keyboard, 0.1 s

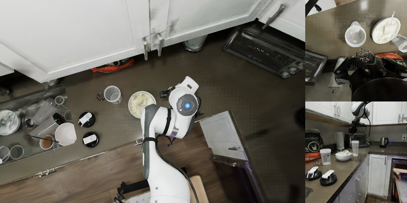R 101 902 246, -3 92 39, -99 2 -10, 51. Camera 1151, 0 98 21, 100 0 0

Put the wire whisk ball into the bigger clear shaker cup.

> d8 f4 s3 x40
